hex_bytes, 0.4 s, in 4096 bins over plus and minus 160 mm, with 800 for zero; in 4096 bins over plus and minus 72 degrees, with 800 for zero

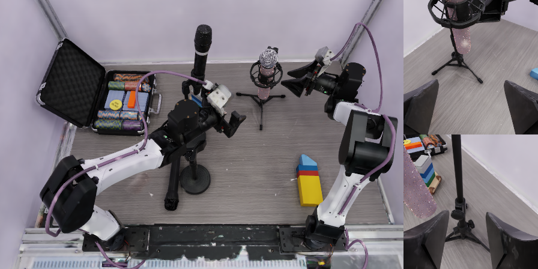R 272 760 647, -85 1 53, 53 1 85, 47. L 73 694 483, 77 9 63, 63 7 -78, 82. Camera 964, -2 87 49, 100 3 0

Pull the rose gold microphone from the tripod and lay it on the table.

80080080080080080076F809732ADC82D91B80D0D8
